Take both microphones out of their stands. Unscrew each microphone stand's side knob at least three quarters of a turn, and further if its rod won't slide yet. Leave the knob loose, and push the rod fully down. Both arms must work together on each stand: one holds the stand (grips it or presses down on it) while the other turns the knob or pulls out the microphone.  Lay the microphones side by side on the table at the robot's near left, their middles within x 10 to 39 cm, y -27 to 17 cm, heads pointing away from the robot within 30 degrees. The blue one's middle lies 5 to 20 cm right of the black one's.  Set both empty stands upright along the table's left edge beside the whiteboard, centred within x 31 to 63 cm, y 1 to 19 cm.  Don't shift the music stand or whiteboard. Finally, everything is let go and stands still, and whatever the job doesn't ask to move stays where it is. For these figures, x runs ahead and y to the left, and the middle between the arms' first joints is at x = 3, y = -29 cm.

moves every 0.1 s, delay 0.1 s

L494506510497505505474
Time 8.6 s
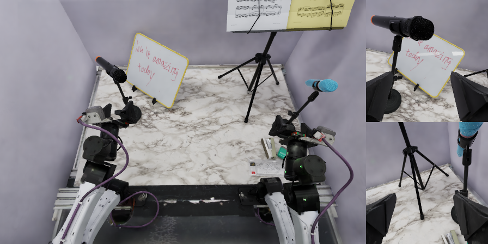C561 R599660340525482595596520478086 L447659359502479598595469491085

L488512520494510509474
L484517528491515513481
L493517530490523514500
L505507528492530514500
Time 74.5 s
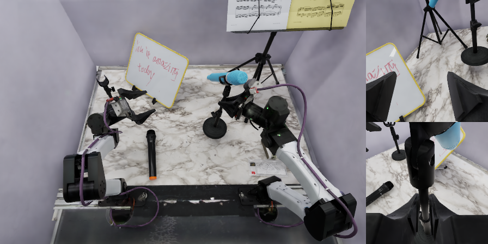C561 R536667366421503562562504579012 L475670370591482537541535416075

R469459507519493506490 L524484502507506501500
R461458507519491507490 L529482501507508501500
R463472507519491506490 L534479500508509502500
R472486506518493506490 L537478500508510502500
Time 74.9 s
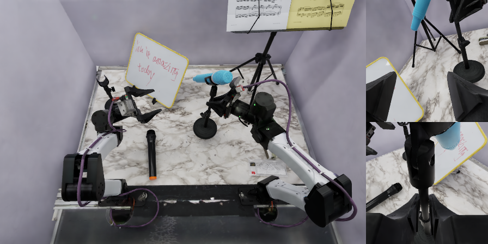C561 R525668367415502553553504585012 L483666368594481527533540414075

R485487506518497507490 L531483502507508502500
R494496505517499507490 L533483501507509502500
R499507503515500506490 L535484502507509502500
R501504502514500505490 L530487503505508502500
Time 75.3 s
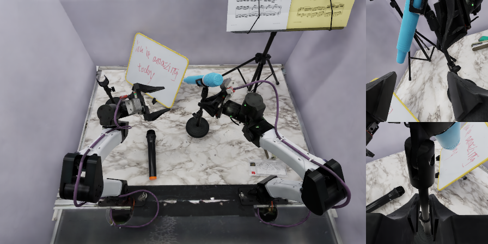C561 R521673369414499551551502586012 L492660365597481515523547415075

R501511502510500503490 L533487503505509502500
R502513501507500501490 L533488503505510503500
R502506500508500502490 L531490503505509502500
R503514498503500499490 L531488502505509503500
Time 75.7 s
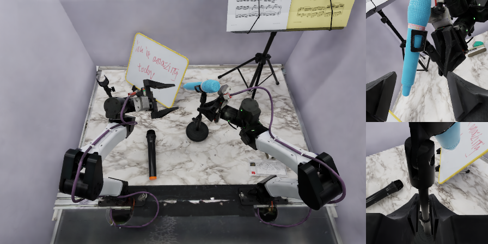C561 R521683369414503551551504586012 L502654363598481503513553416075

R504518498500500497490 L528489502505508503500
R504520497498500496490 L528488502505509503500
R504516497499500497490 L522492504503507502500
R505522496497500496490 L519496505502506502500
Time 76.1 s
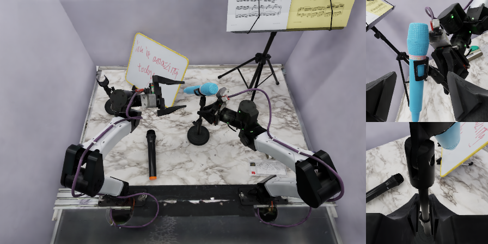C561 R521687369414506550551506586012 L508650361598483494505558419075

R505528495494500494490 L516497505501505502500
R506532494493500493490 L517495504502505502500
R507536493491500493490 L515494504503505501500
R507539492490500492490 L514496504502504501500
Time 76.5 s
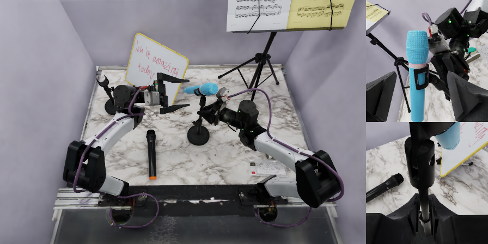C561 R521687369414506550551506586012 L511648361598484490501559420075

R507542492489500491490 L513498505501504501500
R508545491488500491490 L513497504501503501500
R508548490487500490490 L512496504501503501500
R508551490486500490490 L512496504501503501500
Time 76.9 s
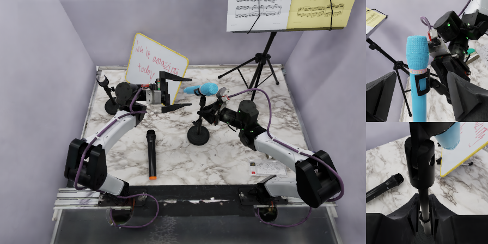C561 R521687369414506550551506586012 L513646360598485486498561421075

R508551490486500489490 L511498505
R508551489486500489490 L510501506
R509551490486500490490 L509503507
R509551490486500490490 L508503507
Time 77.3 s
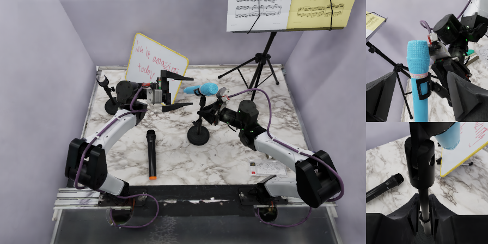C561 R521687369414506550551506586012 L514646360598486484497562421075

R508551490486500490490 L508502507
R508551490486500490490 L508501506
R508550490485501490490 L507501505
R508549490485501490490 L504501503
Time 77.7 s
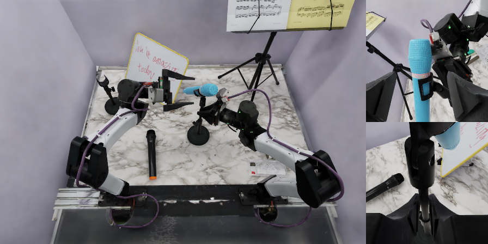C561 R521687368413505549550504587012 L515646361598486483495561421075

R508549491484501490490 L502500502
R508549491484501490490
R508549491484501490490
R508549491484501490490
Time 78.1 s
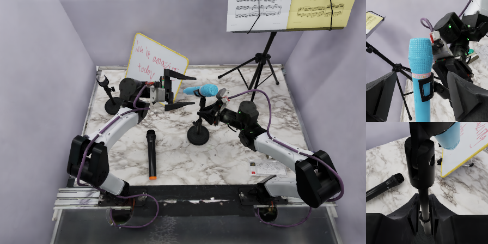C561 R521687368413505549550504587012 L516646361598486483495561421075

R508549491484501490490 L510498503498503496500
R508549491484501490490 L521498504497506493500
R508549491484501490490 L528498504497507492500
R508549491484501490490 L527498501497505492500
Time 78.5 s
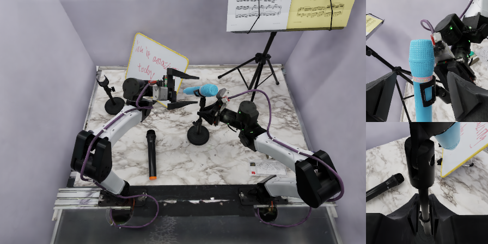C561 R521687368413505549550504587012 L522649363596484479492560420075

R508549491484501490490 L522491497499503492500
R508549491484501490490 L520486496501502491500
R508549491484501490490 L513488498501501493500
R508549491484501490490 L506493501499500495500
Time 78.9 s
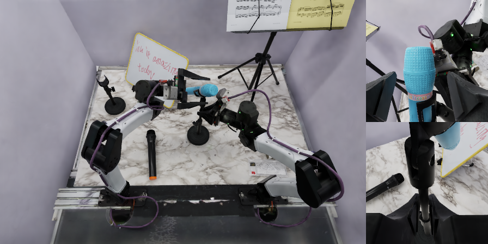C561 R521687368413505549550504587012 L529648362594479474492560421075

R508549491484501490490 L499495501499499497500
R508549491484501490490 L497493501499498497500
R508549491484501490490 L497494501499499497460
R508549491484501490490 L497494501499499497460
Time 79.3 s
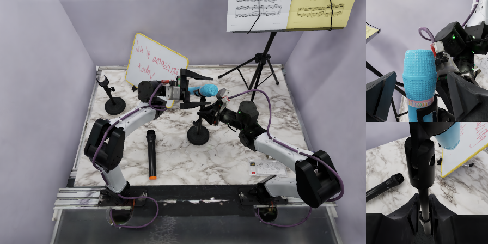C561 R521687368413505549550504587012 L530648362594477475493560420066

R508549491484501490490 L497495500499499498460
R508549491484501490490 L498497501500499499460
R508549491484501490490 L498497500500499499460
R508548491484501490490 L498497500501499499460
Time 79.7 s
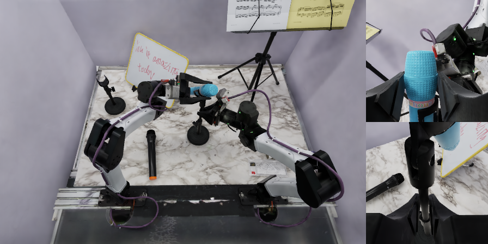C561 R521687368413505549550504587012 L530647362594477475493559419045

R509547494485503490490 L498485492506500495490
R510546497486504490490 L497472483511501492490
R510546497486504490490 L497472483511501492490
R511545500486505490490 L497462475515501489490
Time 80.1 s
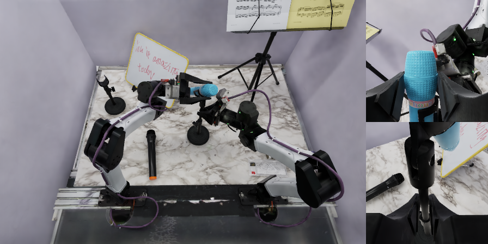C561 R521687368413505549549504587012 L530647362594476475493558419045

R512544502487506490490 L496452467520502487490
R511544501486506490490 L496444461522502485490
R511545499486505490490 L496435454524503483490
R511544499485505491490 L495436456524502483490
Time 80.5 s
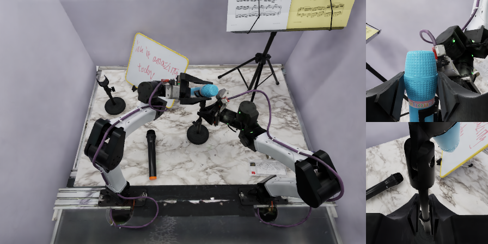C561 R521687368413505549549503587012 L530647362594476474492558419045

R511544499485505491490 L495436456523502484490
R510545499485505491490 L494437458523502484490
R511545499484505491490 L493438459522502484490
R511545499484505491490 L493438459522502484490
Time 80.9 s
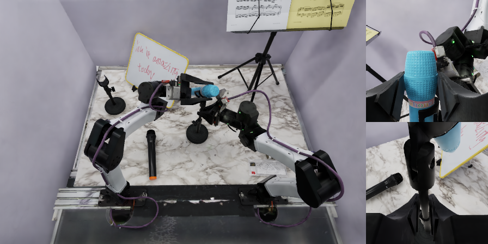C561 R521687368413504549549502587012 L530647361593476474493559420045

R511546499484505491490 L493438459522502484490
R511546499484505491490 L493438459522502484490
R511546499484505491490 L493438459522502484490
R511546499484505491490 L493438459522502484490
R511545499484505491490 L493438459522502484490
R511546499484505491490 L493438459522502484490
R511546499484505491490 L493438459522502484490
R511545499484505491490 L493438459522502484490
R500500500500500500490 L500500500500500500490
hold
L500498498
L500497498
R502517498494501497490 L500495496502500499490
R505532496488501493490 L500492494503501498490
R506541495485502492490 L500491493504501498490
R508547496483503490490 L500484488506501496490
R509553496482504489490 L500477483509502494490
R510552498482505489490 L499471478512502492490
R510551499483505489490 L499464473514503490490
R511551500483506489490 L499459469516503489490
R511550501483506489490 L498453464518504488490
R511551500483506489490 L498450462519504487490
R511551500483506489490 L498448459520504486490
R511550500483506489490 L498447459520504486490
R511551501483506489490 L498446458520504486490
R510551500483506489490 L498445457520504486490
R510551500483505489490 L499444456520504486490
R510552499482505489490 L499443455520504486490
R510551499482505489490 L499443456519504486490
R510551499482505489490 L498443456519504486490
R510551499483505489490 L498443456519504486490
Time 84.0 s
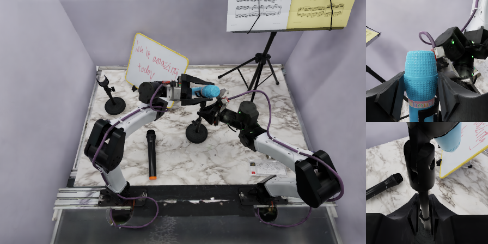C561 R520686368413504549549502587012 L531647360593476473493560420045

R510551499483505489490 L497443457519504486490
R510551499483505489490 L497443457519504486490
R510551499483505489490 L497443457518504487490
R510551499482505489490 L497443457518504486490
R510551499482505489490 L497443457518504487490
R510551499483505489490 L497443457519504486490
R510551499483505489490 L497443457519504486490
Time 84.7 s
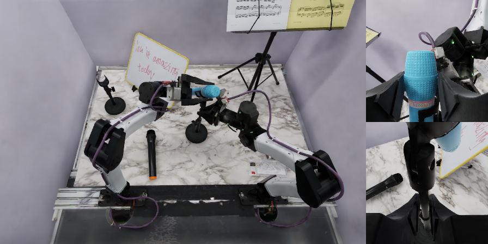C561 R520686368413504549549501587012 L531647360593476473492561421045

R510551499483505489490 L497443457519504486490
R510551499482505489490 L497443457519504486490
R510551499482505489490 L497443457519504486490
R500500500500500500490 L500500500500500500490
hold
R500502500 L500498498
R500503500 L501498497
R503518499494501496490 L501492493503501498490
R504532497489501493490 L501487490505501497490
R505536497488502493490 L501486489505501496490
R507544497485503491490 L500478483508502494490
R509552498483504489490 L500472478511503493490
R511557498481505488490 L499467474513503491490
R511558498481505488490 L499467474513503491490
R512558499481506488490 L499463471514504490490
R512558500481507488490 L499461468515504490490
R513558501482507487490 L499459466516504489490
R513559502482508487490 L499457464517505488490
R514559503482508487490 L499455462518505488490
R514559504482508487490 L499454460519505487490
R515558506482509487490 L500454459519506488490
R516557507483510487490 L500455457519506488490
R516556507483510487490 L500455458519506488490
R516556507483510487490 L500455458519506488490
R516556507483510487490 L500455458519506488490
R516556507483510487490 L500455458519506488490
R516556507483510487490 L500455458519506488490
R516556507483510487490 L500455458519506488490
R516556507483510487490 L500455458519506488490
R516556507483510487490 L500455458518506488490
R514557505483509487490 L501455455519507488490
R512558503482508487490 L502454452519508488490
R512558503482508487490 L501454453519508488490
R512560503482508487490 L502454451520509488490
R512561502481508486490 L503454449520509488490
R512562502481508486490 L503454450519509488490
R513562502480508486490 L503455451519509488490
R513562502480509486490 L502455452518508488490
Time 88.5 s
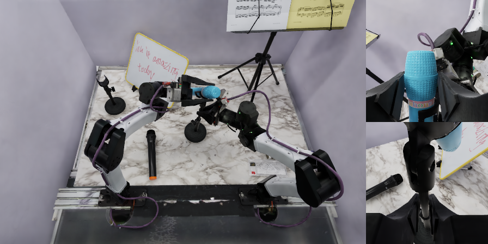C561 R520686368413503549549500587012 L531647359593477472492562422045

R513562503480509486490 L502454452518508488490
R514562503480509486490 L502455453518508488490
R514562503480509486490 L502455454518508488490
R514562503480509486490 L501454454518508488490
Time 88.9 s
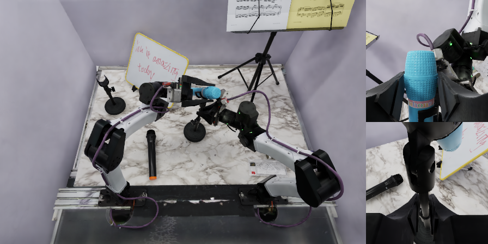C561 R520686368412503548548500588012 L532647359593477471491562422045

R514562503480509486490 L501455454518508488490
R514563504479509486490 L502451451518508487490
R515563504479510486490 L502449449518508486490
R515563504479510486490 L501449449518508487490
R515563504479510486490 L501449450518508487490
R515564505479510486490 L501447448518508486490
R515564505479510486490 L501447448518508486490
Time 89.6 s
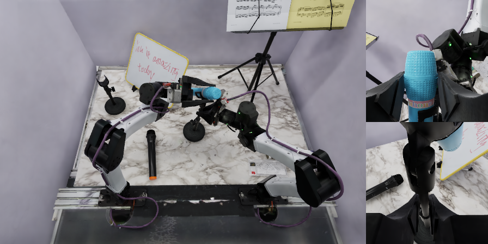C561 R520686368412503548548500588012 L532647358593477470491562422045

R515564505479510486490 L501447449518508486490
R516564505479510486490 L500447449518508486490
R516564505479510486490 L500447450518508486490
R516564505479510486490 L500447450518508486490
R516564505479510486490 L500447450518508486490
R516564505479510486490 L500447450518508486490
R516564505479510486490 L500447450518508486490
R516564505479510486490 L500447450518508486490
R516564505479510486490 L500447450517508486490
R516564505479510486490 L500447450517508486490
R516564505479510486490 L500447450517508486490
R516564505479510486490 L500447450517508486490
R500500500500500500490 L500500500500500500490
hold
R501502500 L501498498
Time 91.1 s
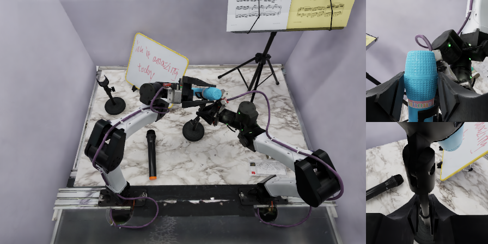C561 R519686368412503548548499588012 L532647358593477470490563423045

R501506500 L501498497
R501506500 L501498497
R499506502498499499490 L497498501501499500490
R496506504498497499490 L494498505501497500490
R493506506498495499490 L490498509501495500490
R492506508498493498490 L487498512501493499490
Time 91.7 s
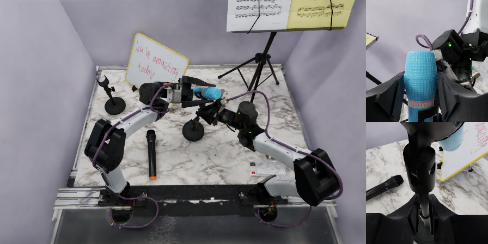C561 R518686369412502547547500588012 L531647359593477471491562422045

R491505508498492498490 L486498512501493499490
R492505507499492498490 L486497512501492499490
R495504505499494498539 L489496507501494499490
R498504503500496498539 L493496503501496499490
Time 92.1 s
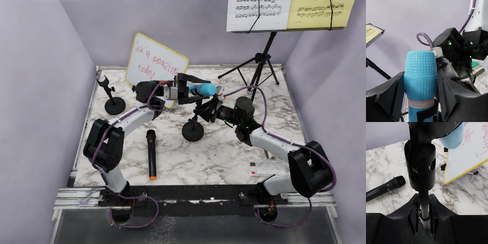C561 R516687371409503541541502591014 L528647364595477477496562421045

R500502501500497499535 L496495499502497499490
R501494501503498500500 L496495498503498499490
R501488501504493503500 L496494498503498499490
R501484502504487505500 L496495498503498499490
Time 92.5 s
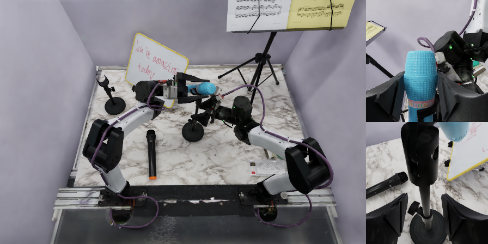C561 R515690370408506538539504592050 L528648364595477478496561421045

R500481502503482506500 L496495497503498499490
R499474502504479508500 L497495497503498499490
R496467498505479509500 L498495499502499499517
R496464495505480509500 L499495500502499499517
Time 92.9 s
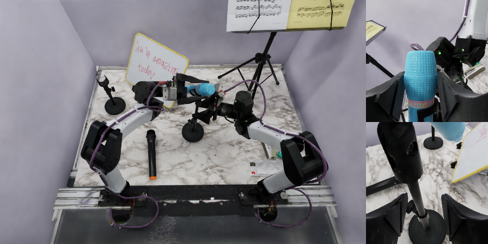C561 R516689372403503525525506597050 L527648363595478478496561421045

R497466494504483508500 L499494500502499499517
R498473495504488506500
R500477496503492504500 L502505501
R501480498503495503500 L503509503497502503500
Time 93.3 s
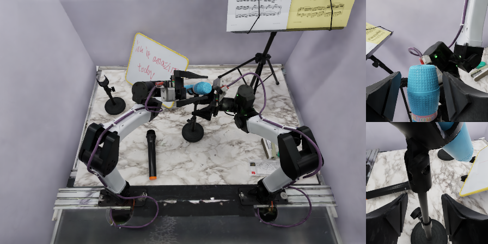C561 R514683370401497511511505599050 L526644363595475480501565424061

R501479501502496503500 L503510503497502503500
R501478503502497503500 L503509503497502503500
R501478503502497503500 L503510503497502503500
R501482503502498502500 L503510502497502503500
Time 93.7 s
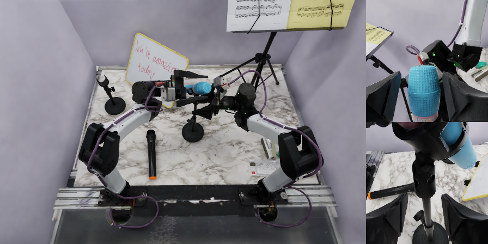C561 R514680369400496507507505600050 L526644363595475480501565424061

R501486503 L502508501497502502500
R502489503 L501505499498502502500
R502491504 L500502499
R502491504
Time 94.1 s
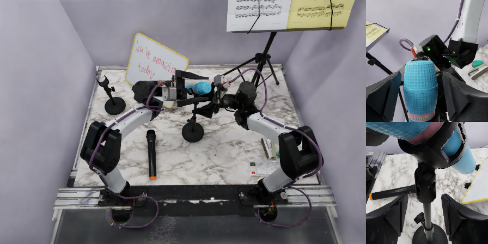C561 R514678369400495505505504600050 L527646363595477478498563423061

R502491504
R501492504
R501496502
hold
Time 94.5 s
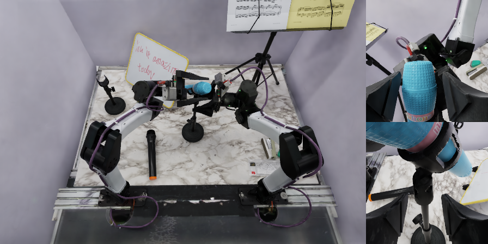C561 R514676370400494506506503600050 L527646363595477478497563422061

hold
hold
R498495499501496502500 L497500502498501503500
R495490497502493504500 L494502504496502506500
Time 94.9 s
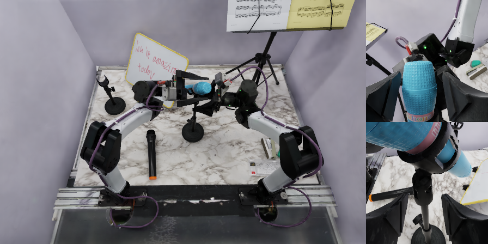C561 R514676370400494506505504600050 L527646363595477478497563422061

R495490498502494504500 L491504506493504510500
R497492497503496503500 L490507506491505512500
R499493497503498502500 L494509504491504510500
R500494498503499501500 L498510501492503508500
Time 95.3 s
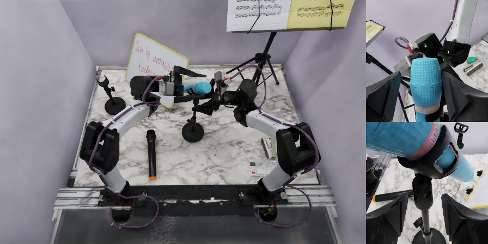C561 R514675370400492500500504600050 L524645365596483476491561421061

R500495499 L501511500494502505500
R500496499 L501508500495501504500
R500497499502500501460 L500505500497501502500
R500497499501500501460 L500504500
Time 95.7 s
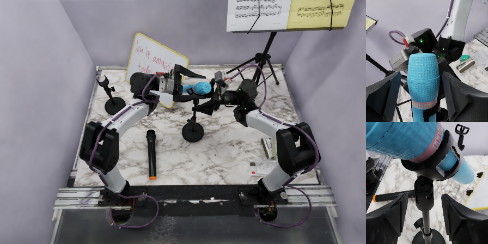C561 R513674370400491500500503600041 L524647365596486475487556418061

R500498500501500501460 L500502500
R500498500501500500472
R500498500501500500472
R500498500501500500472
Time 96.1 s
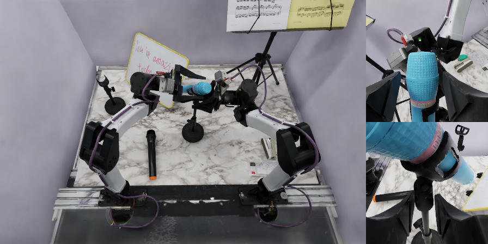C561 R514674370400491500499503600029 L524647365596487475486555418061

R500510499496499498490
R500521497491498496490
R501532495486497494490
R501542493481496492490
R501542494481497492490 L500500500501500500460
R500541494481497492490 L500500500501500500460
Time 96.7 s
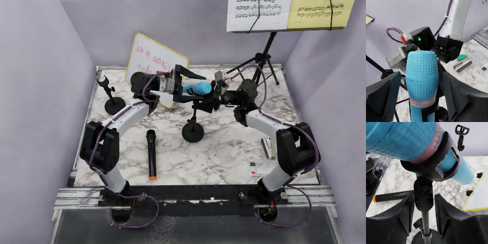C561 R514674370400491500499503600029 L524648365596487475486555418052

R501541493481497492490 L500500500501500500460
R501541494481497492490 L500499500501499500460
R501541494481497492490 L500499500501499500460
R501541494481497492490 L500499500500500500460
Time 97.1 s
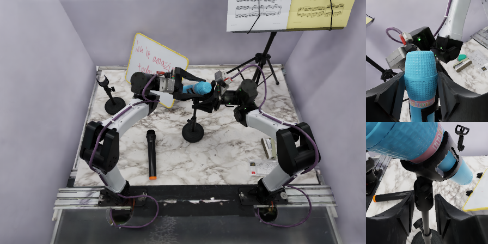C561 R514674370400491500499503600029 L524648365596487474486555418045

R500540498482499493490 L501489493505500497490
R500540502483501493490 L502479486509501495490
R500540506483503493490 L502470479513502493490
R500541509483505493490 L501461474516502491490
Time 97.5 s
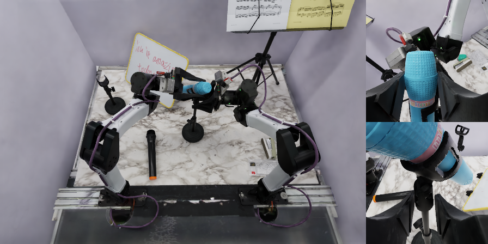C561 R514674370400491500499503600029 L524648365596487474486555418045

R500541510483505493490 L501457471518503490490
R500541511483506493490 L501452467519503489490
R500541511483506493490 L501451466521502487490
R499541511483506493490 L501449465522500486490
R499541510483506493490 L501449464523498484490
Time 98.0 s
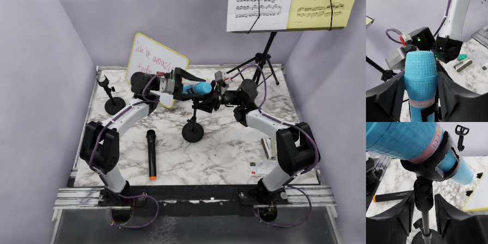C561 R514674370400491500499503600029 L524648365596487474485557419045

R499541509483505493490 L500448463524496482490
R500541508483505493490 L500448463524495480490
R500541506483504493490 L498453468522494481490
R500541503483502493490 L497463477518494484490
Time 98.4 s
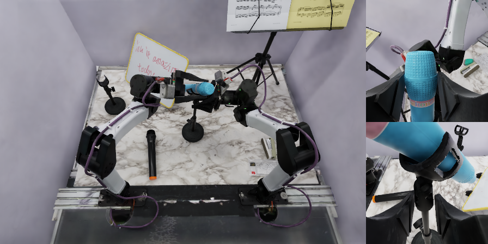C561 R513674370400491500500503600029 L525641359595482474492565424046

R500541501482501493490 L498463478517495485490
R500535497485499493490 L507457474511495489490
R500530492486496494490 L516450470506494492490
R500530493486496494490 L526447468499492496490
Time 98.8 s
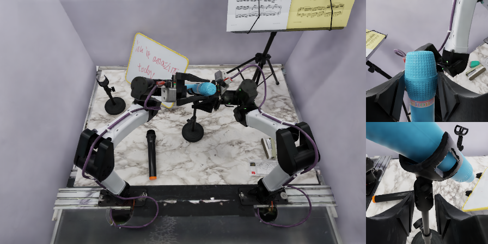C561 R514674370400491500500503600029 L528639357595480478497566425046

R501530494486497494490 L533447470494491500490
R501531495486498494490 L525461481494492501490
R501531495486498494490 L519474489494492502490
R501531495486498494490 L514487495495493502490
